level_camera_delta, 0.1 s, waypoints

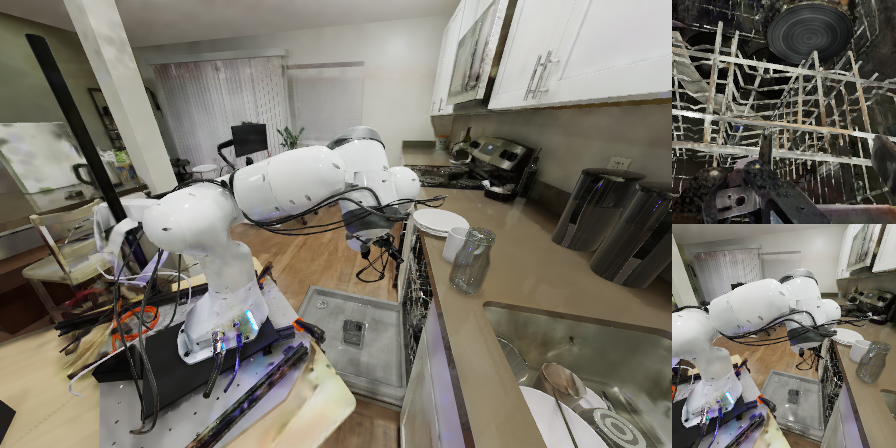R 290 568 801, 69 72 4, -3 -2 100, 64. Camera 405, 0 45 89, 100 0 0

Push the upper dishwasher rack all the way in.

R474474488498502497519
